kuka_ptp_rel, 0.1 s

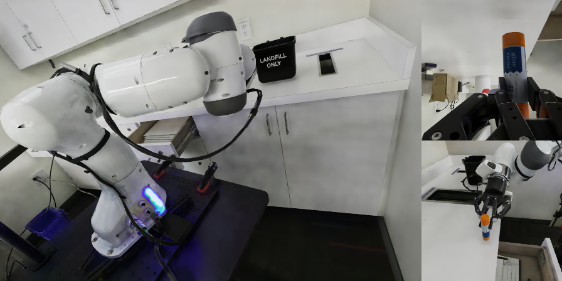R joints -60 94 77 -120 -47 145 -65, 540 324 91, -5 88 -48, -100 -6 0, 27. Camera -161 -500 374, 62 59 -51, 52 -80 -30

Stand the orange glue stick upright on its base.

PTP_REL {A1 0.01, A2 0.12, A3 -0.15, A4 0.11, A5 -0.06, A6 0.06, A7 -0.15}
GRIP(0.1)
